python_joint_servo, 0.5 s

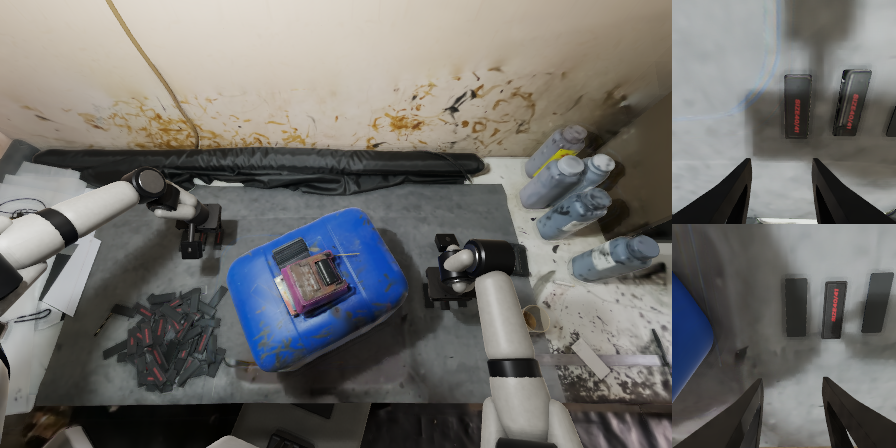R joints -16 34 -20 -96 44 89 7, 461 -244 120, 0 1 -100, 33 -95 0, 38. L joints -27 56 -41 -77 -79 -49 -30, 444 366 79, 8 0 -100, -33 94 -2, 37. Torso joints 689. Base. Camera 234 -67 822, 40 14 -90, 33 -94 0
right.servo_j([-0.286, 0.591, -0.349, -1.681, 0.770, 1.555, 0.123])
right.gripper.move(0.038)
left.servo_j([-0.471, 0.979, -0.707, -1.336, -1.379, -0.859, -0.529])
left.gripper.move(0.037)
torso.move(0.689)
base.move(0.000, 0.000, 0.000)

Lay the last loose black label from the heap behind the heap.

left.servo_j([-0.516, 1.173, -0.794, -1.540, -1.211, -0.807, -0.593])
left.gripper.move(0.038)
